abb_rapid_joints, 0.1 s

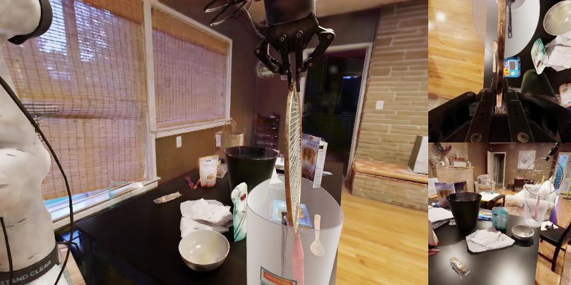R joints -19 -10 -34 -97 19 103 104, 400 -416 562, 48 6 -88, -34 93 -12, 10. Camera -6 -596 531, 71 68 -20, 70 -72 2
MoveAbsJ [-19.0,-9.6,-34.2,-97.2,19.1,103.0,104.2], vmax, fine, tool0;
g_MoveTo 9.9;

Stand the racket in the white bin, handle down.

MoveAbsJ [-19.9,-9.6,-33.7,-97.5,20.5,103.8,102.9], vmax, fine, tool0;
g_MoveTo 51.0;
